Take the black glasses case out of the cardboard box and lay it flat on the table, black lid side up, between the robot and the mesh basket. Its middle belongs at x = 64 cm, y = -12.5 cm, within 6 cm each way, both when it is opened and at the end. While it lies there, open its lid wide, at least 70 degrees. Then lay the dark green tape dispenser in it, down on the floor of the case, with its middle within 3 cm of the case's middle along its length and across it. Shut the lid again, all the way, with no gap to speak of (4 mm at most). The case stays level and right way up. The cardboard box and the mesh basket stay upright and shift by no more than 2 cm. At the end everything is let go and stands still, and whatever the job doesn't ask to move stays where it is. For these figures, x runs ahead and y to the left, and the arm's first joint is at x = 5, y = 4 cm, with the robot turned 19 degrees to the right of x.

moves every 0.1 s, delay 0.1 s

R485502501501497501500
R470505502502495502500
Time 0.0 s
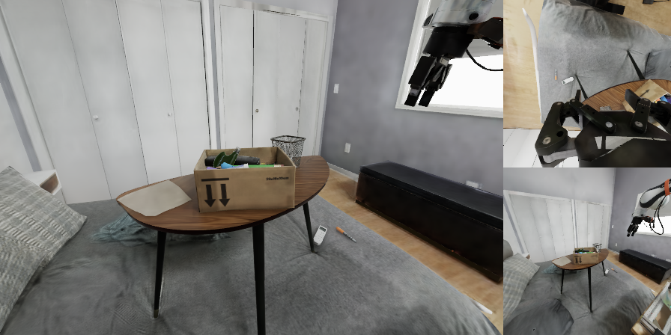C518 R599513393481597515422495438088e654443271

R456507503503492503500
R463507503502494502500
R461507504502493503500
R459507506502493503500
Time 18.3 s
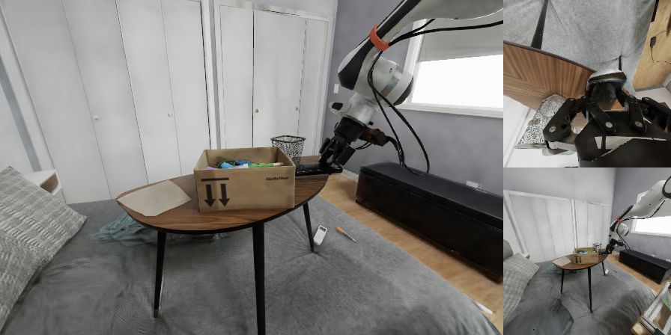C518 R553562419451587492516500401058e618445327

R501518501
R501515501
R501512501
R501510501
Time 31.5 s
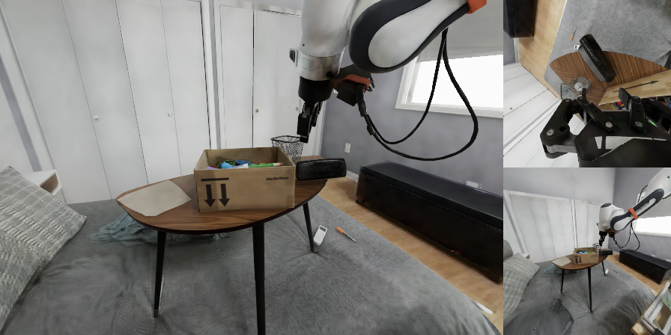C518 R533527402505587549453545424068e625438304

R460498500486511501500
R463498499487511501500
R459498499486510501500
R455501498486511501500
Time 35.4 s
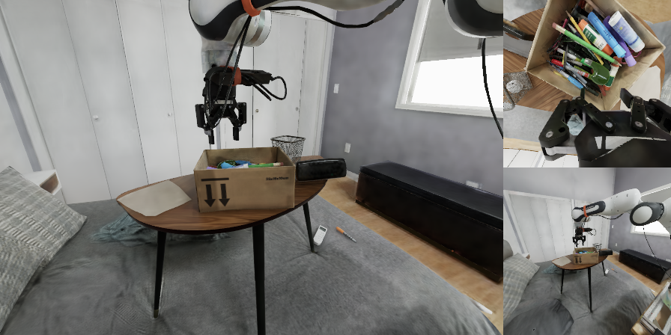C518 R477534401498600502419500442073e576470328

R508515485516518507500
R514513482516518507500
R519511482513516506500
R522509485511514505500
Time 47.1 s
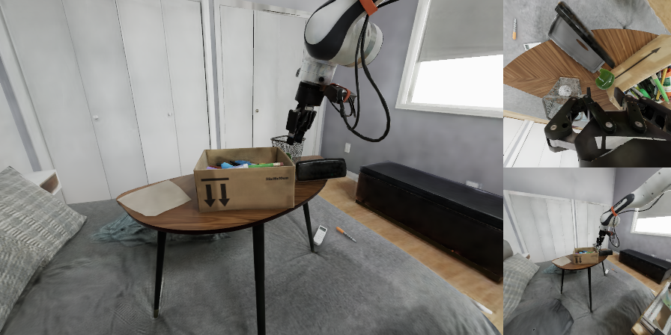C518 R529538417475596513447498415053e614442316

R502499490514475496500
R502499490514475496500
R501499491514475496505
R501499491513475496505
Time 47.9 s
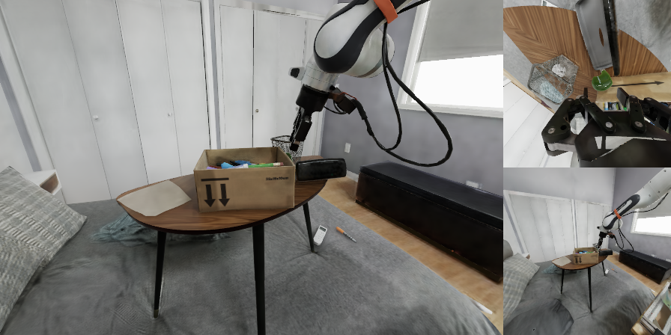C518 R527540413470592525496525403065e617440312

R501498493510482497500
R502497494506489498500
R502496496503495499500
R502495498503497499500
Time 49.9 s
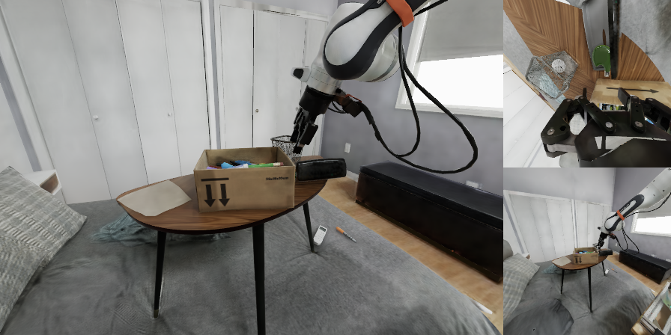C518 R529540411472592526488524404066e620439311

R507503508488526499500
R506504510487526498500
R506505510487526498500
R505505511487526498500
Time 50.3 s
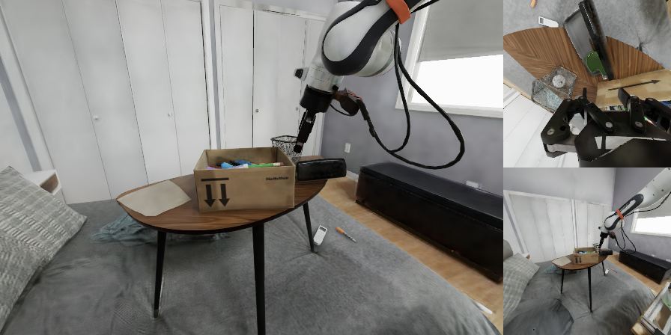C518 R532540411477595523467514407066e619440311

R505505511487526499500
R505506510487526499500
R505506510487527499500
R504506509487527499500
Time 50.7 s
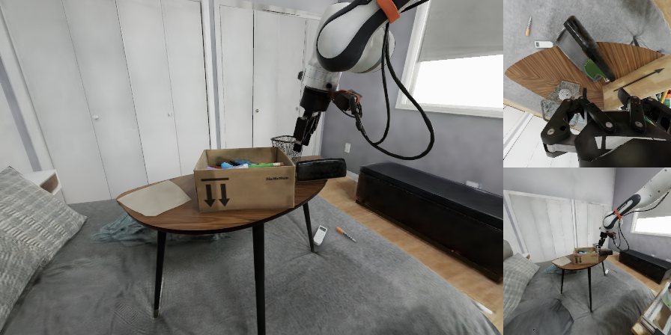C518 R535541413483597517441504419066e617441314

R503506508486527500500
R502507507486526501500
R502507507486526501500
R502507508486526501500
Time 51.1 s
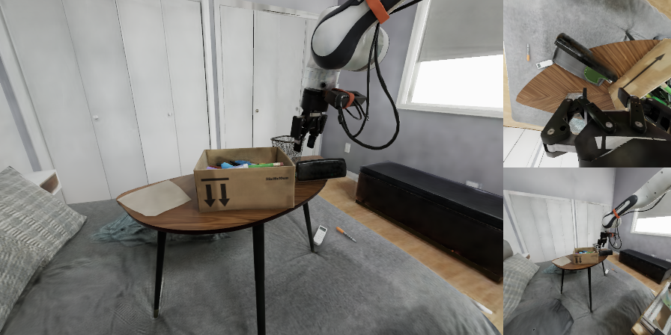C518 R537543414486598511422495437066e614442316

R502507508486527500500
R502508508486527500500
R502508507485527501500
R502508507486525501500
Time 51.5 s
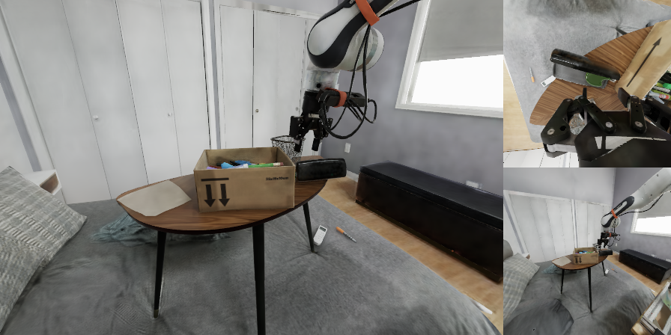C518 R539545415487599504410490458066e612443318

R502508507486524501500
R500506506489519501500
R499506505489519501500
R500506505488520501500
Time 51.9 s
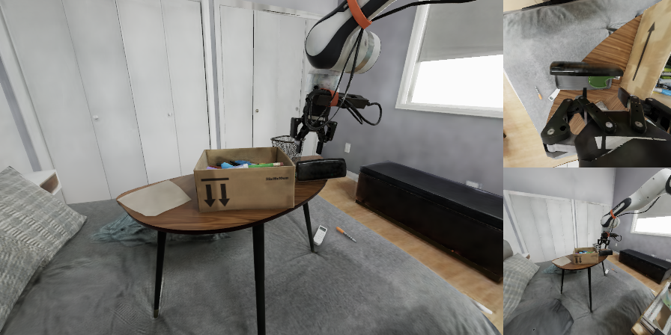C518 R541547416486599498403486479066e611444321

R499505504489517501500
R498503504492511501500
R496501503494506500500
R495500501495503500500
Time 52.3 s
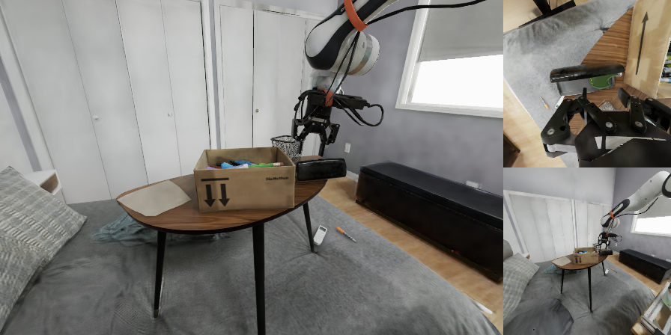C518 R542548417485599495401485493066e610445322

R494500501496501501500
R495500501496501501500
R496501502497501500500
R498501502
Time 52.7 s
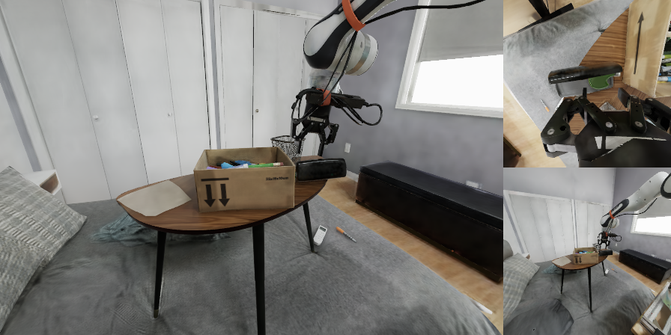C518 R541547417485599492401484495066e609446323

R499501502
hold
hold
hold
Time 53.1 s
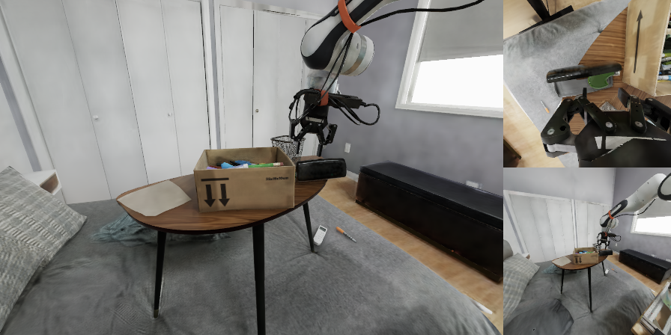C518 R540548418485599491401485495066e608446324

hold
hold
hold
hold
hold
R500499498
R500499498
R500499498
R500499498
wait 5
R501501498
R501501498
hold
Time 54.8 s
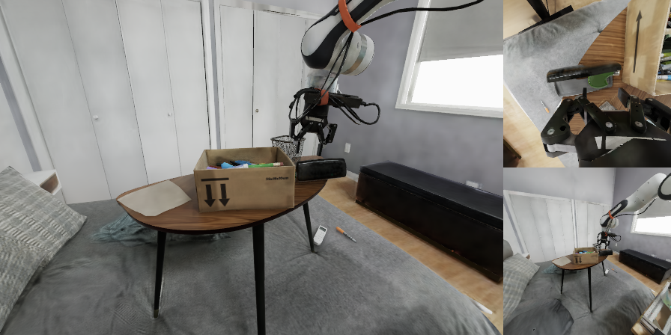C518 R541548418485598491401485495066e608446324

hold
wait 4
R499503501
R499506500
R499507500
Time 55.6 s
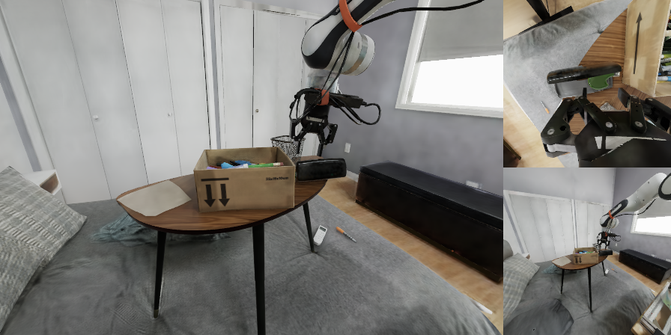C518 R541548417485598491401485495066e608446324

R498509501
R497510502
R496510503
R496511504
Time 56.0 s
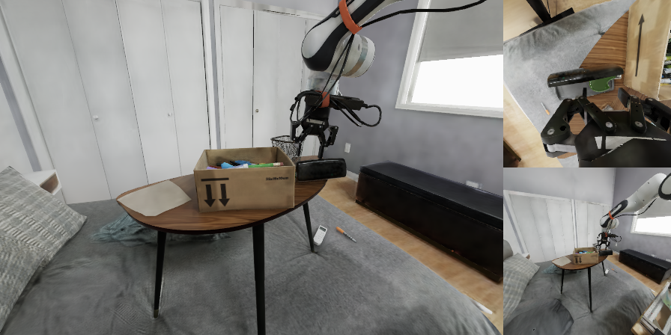C518 R541550416486598490401485495066e608446324

R495513504
R495512505
R495513505
R494514506
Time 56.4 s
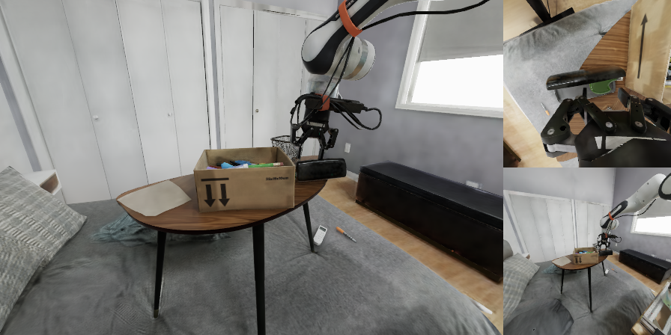C518 R541552415486599490401485495066e608446324

R494513506
R494514506501500500500
R493515506
R493514506
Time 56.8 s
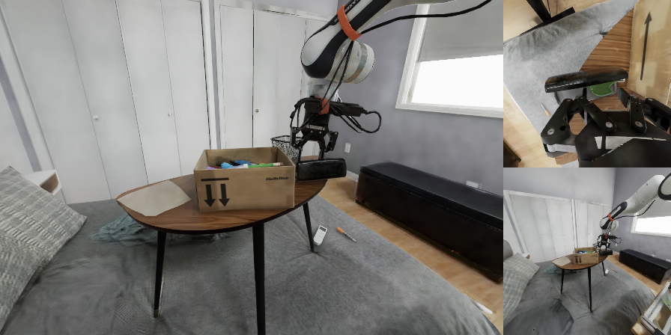C518 R541554415487599490401486495066e607447324

R493514506
R493514506
R494512506
R494513506
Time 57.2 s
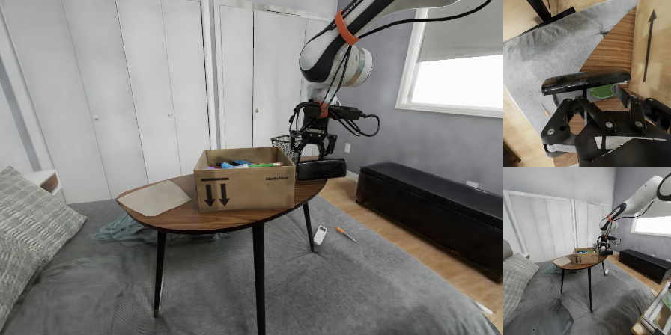C518 R540556414487599490401486495066e606447325

R493514506
R494512506
R493513506
R494513507
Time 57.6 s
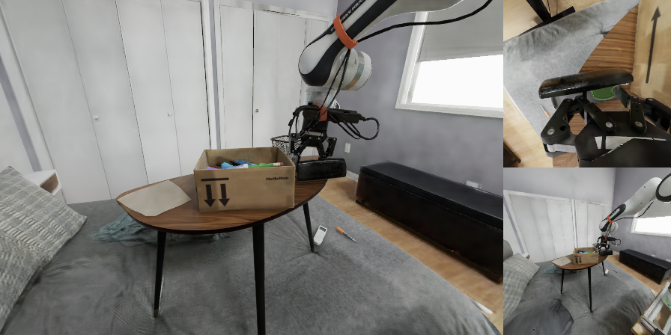C518 R540558414487599490401487495066e606447325

R493514507
R493515506
R493516506
R494516506
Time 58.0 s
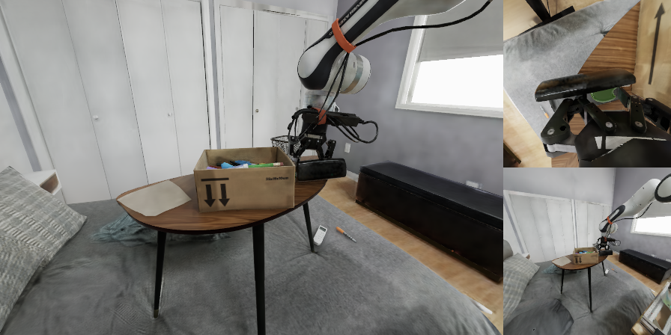C518 R540560414487599490401487495066e605448326

R494513507
R495510507
R495508506
R495508506
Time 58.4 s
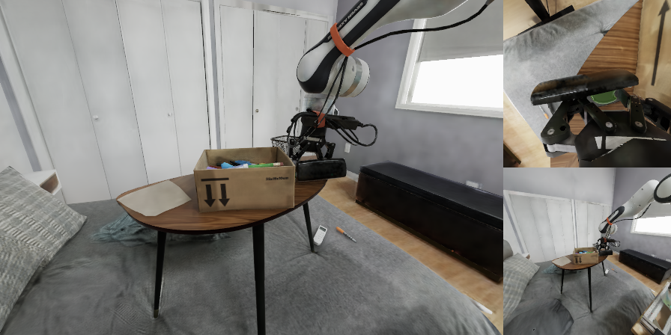C518 R539562414487599490401487496066e604448326

R495508506
R495508506
R496508506
R498506505
R498502504
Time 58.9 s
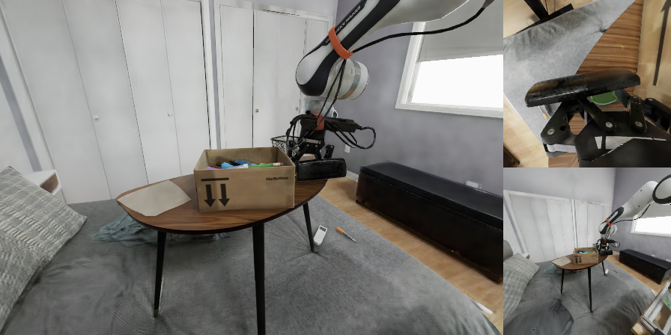C518 R538564415486599491401486495066e603449327

R499498503
R499497503
R499497503
R500498502
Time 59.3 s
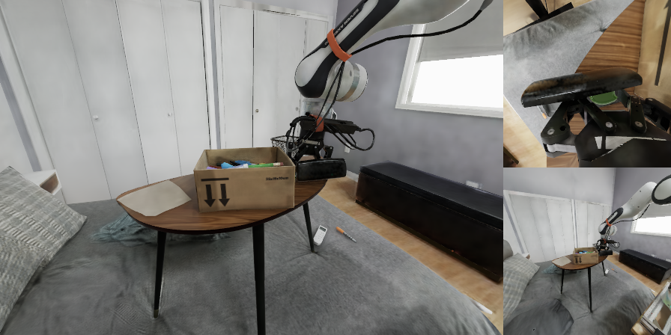C518 R538564415486599491401485495066e603449327

hold
hold
hold
hold
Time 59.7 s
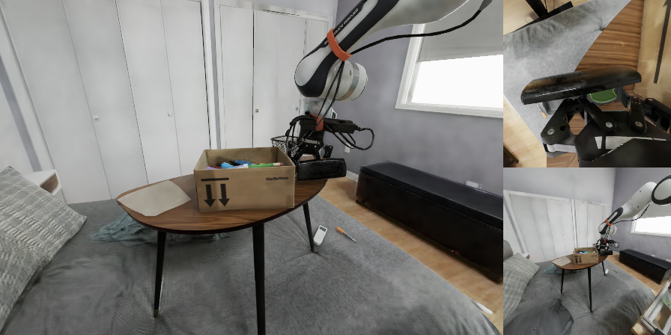C518 R538564416486599492401485495066e603449327

hold
hold
R500500498499499500460
R500500499499499500460
R500500499499500500460
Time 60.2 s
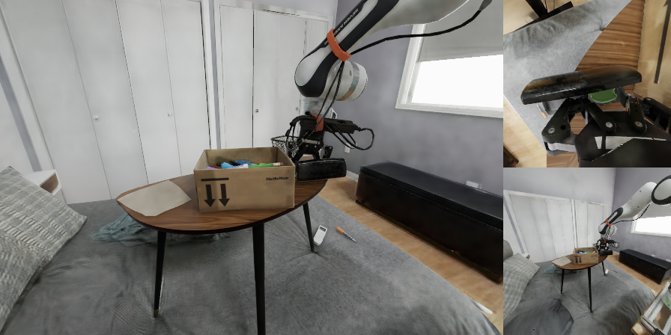C518 R538564416486599491401485494056e603450327

R500500499500500499460
R500500499500500499460
R500500499500500499460
hold
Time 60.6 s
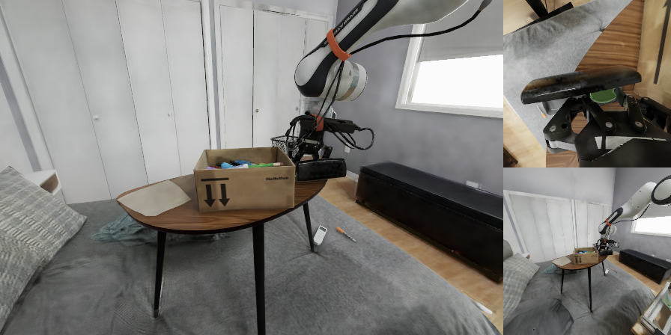C518 R538564416486599491401485494056e603450327

hold
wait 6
R501497500
R501494500
R504493501
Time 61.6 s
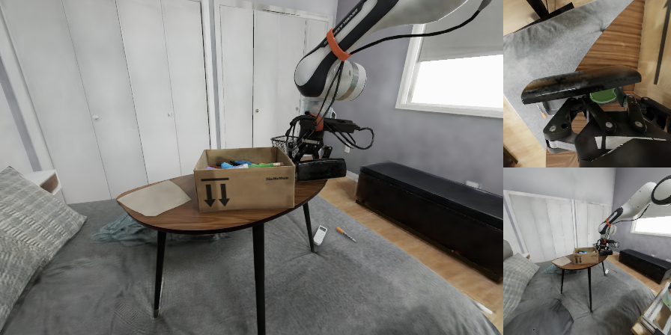C518 R538564415487599491401486494056e603450327

R506493501500500499490
R509494502
R512495502500499498490
R512495502
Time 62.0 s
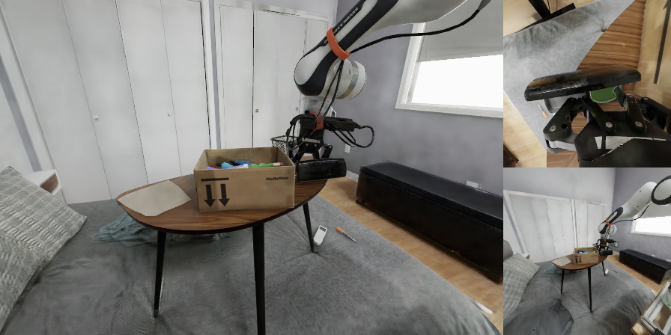C518 R539563416488599491401487493056e603450327

R512495502
R512495502500499499490
R512495502
R513495502500497498490
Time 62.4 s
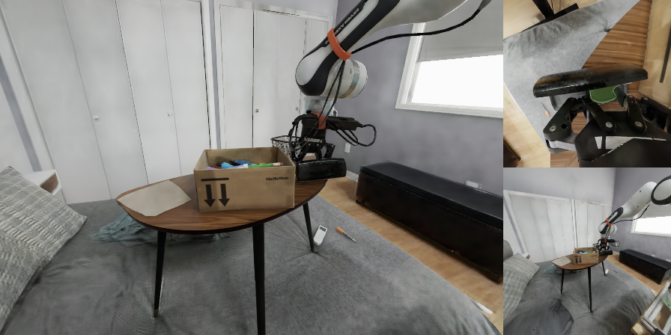C518 R542563417490599491401489493056e603450327

R513495502500496497490
R512495501500496497490
R512496502500496497490
R512497502500496497490
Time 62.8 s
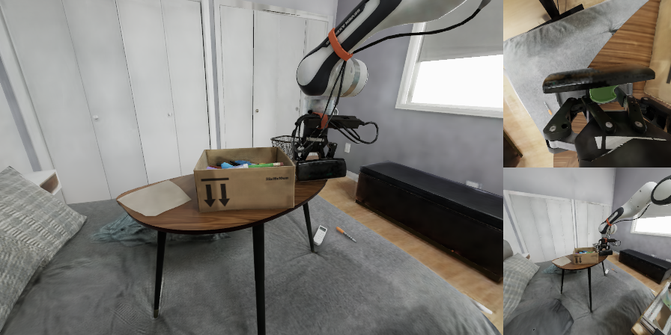C518 R544563417494599490401493490056e603450328

R512497503499496497490
R512498503499495496490
R512499504499495496490
R509500505500495497490
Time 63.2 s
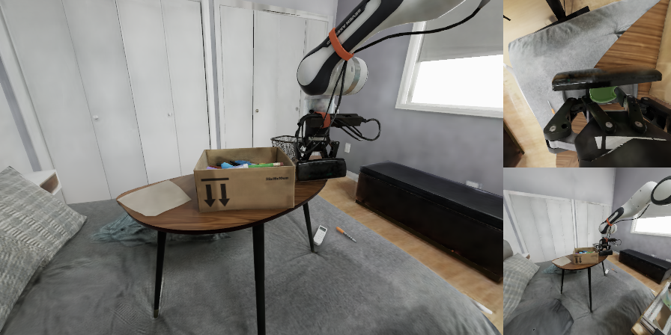C518 R548562417500599489401498487056e603450328

R507503505500496498490
R506505504500496499490
R505507503500497499490
R504508503
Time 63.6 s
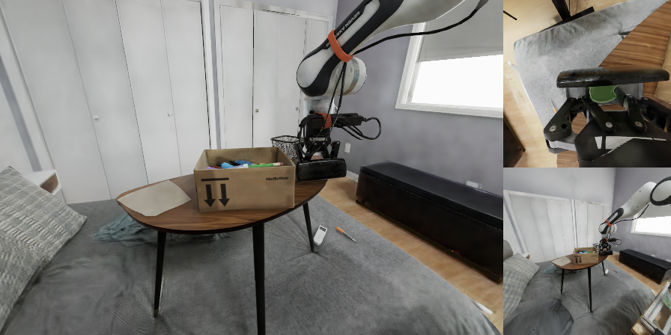C518 R549563417502599489401500486056e603450328

R503509503
R504511503
R504511503
R504511503
R504511503
R504511503
R504511503
R504511503
R504511503
R504511503
R503507502
R503503502
R503503502500498500514
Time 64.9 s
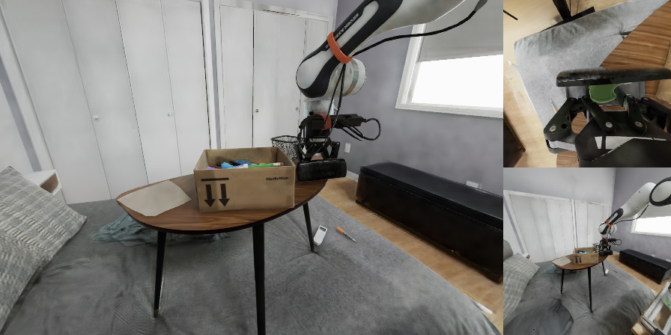C518 R549564417502599489401500486056e602450328

R503503502500498500511
R503503502500498500511
R502503502
R502501502
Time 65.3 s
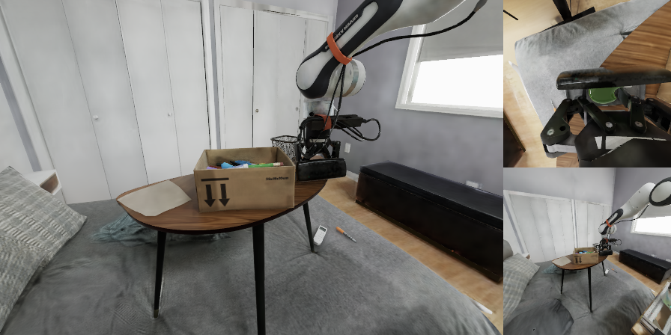C518 R549564417502599489401501486067e602451329

R501500502
R501500502
hold
hold
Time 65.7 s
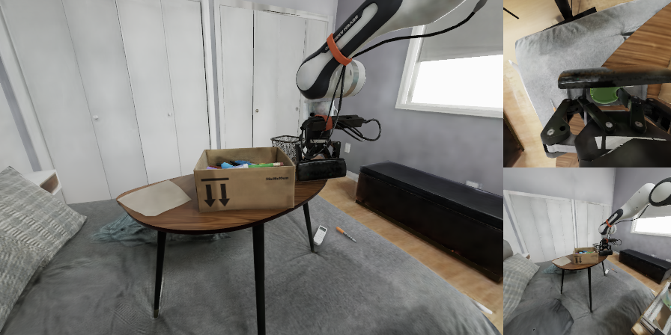C518 R550564418502599489401501484067e602451329

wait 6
R497498500
R495496500
R496485499
R496476498
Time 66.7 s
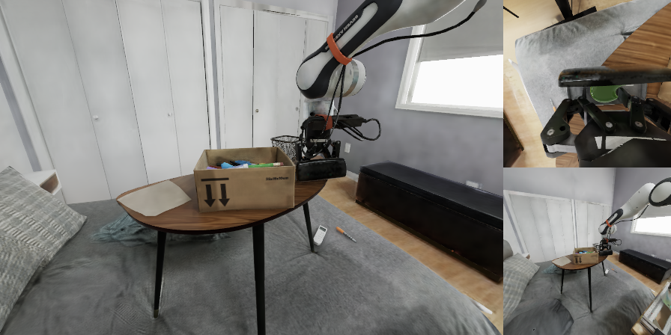C518 R549564419502599490401500484067e602450329

R498462496
R500450493
R504452481501500500500
R507458471504500500500
